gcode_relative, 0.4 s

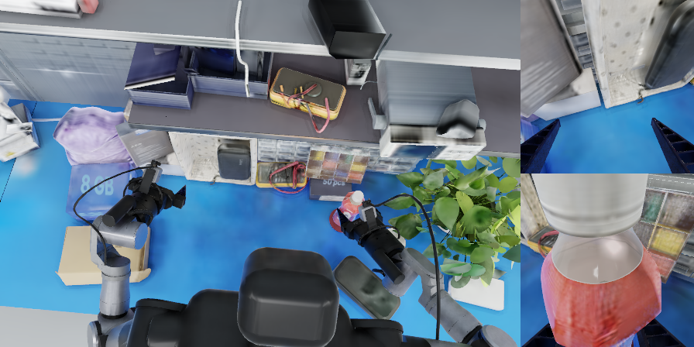R 430 -233 118, 78 46 -42, 50 -87 -1, 60. L 437 324 192, 79 -19 -59, -27 -96 -4, 103. Camera -11 15 1320, 40 3 -91, 8 -100 1

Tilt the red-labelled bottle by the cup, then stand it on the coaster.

T1 G91 G1 X0.4 Y0.6 Z-8.4 A0.0 B0.0 C0.0 S20.8
